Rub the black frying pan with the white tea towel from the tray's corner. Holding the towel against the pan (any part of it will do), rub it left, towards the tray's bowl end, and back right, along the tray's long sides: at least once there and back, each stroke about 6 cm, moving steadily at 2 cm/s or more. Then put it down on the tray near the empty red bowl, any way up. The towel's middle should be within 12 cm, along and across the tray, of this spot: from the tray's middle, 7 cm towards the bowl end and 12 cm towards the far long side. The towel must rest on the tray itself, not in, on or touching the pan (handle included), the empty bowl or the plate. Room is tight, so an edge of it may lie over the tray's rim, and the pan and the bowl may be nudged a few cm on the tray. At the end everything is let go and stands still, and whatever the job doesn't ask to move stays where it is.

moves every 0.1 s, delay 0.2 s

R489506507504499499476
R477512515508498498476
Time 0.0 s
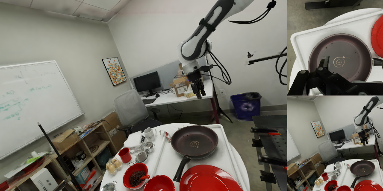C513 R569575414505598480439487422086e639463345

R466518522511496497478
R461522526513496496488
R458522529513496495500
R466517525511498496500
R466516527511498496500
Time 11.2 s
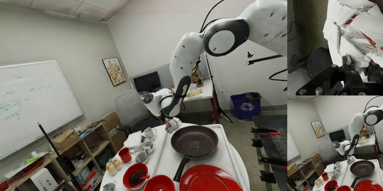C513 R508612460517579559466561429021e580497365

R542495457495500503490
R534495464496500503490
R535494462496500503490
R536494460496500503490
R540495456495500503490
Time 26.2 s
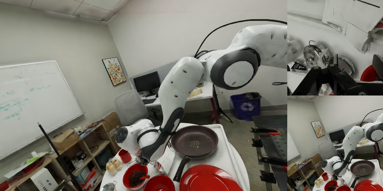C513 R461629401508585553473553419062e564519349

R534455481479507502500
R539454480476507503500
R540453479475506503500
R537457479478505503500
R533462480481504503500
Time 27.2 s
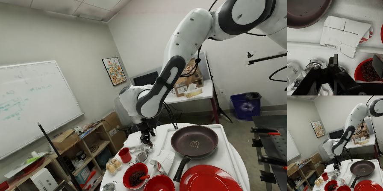C513 R479602392508598519460520411062e581490354

R497500496497500501500
R497499498
R497498500
R497498501
R497498501
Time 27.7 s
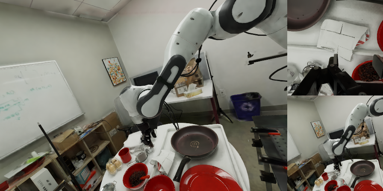C513 R479603391508598516460518410062e582490355

R497499500
R497500500
R498500500
hold
hold
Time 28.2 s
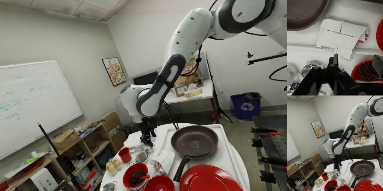C513 R479602391507598516460517410062e582489355

hold
hold
hold
hold
hold
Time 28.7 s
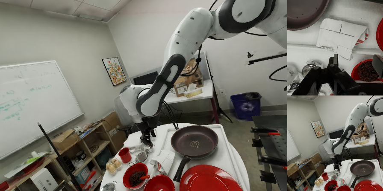C513 R479602391507598516460517410062e582489355

hold
hold
hold
hold
hold
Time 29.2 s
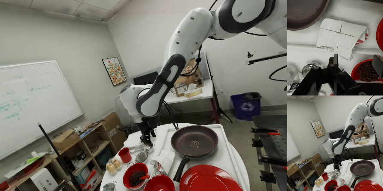C513 R479602391507598516460517410062e582489355

done
